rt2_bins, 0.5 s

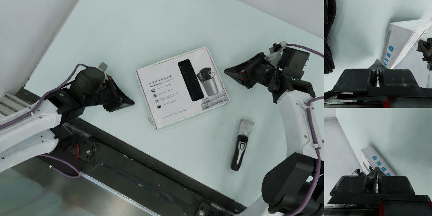R 472 -87 71, 30 68 -67, -19 -64 -74, 0. L 221 173 35, 51 -39 -76, 63 -44 64, 0. Camera 148 3 757, 14 8 -99, 46 -89 0

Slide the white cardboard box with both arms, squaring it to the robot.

0 113 146 119 127 131 126 255 143 115 130 128 129 127 255
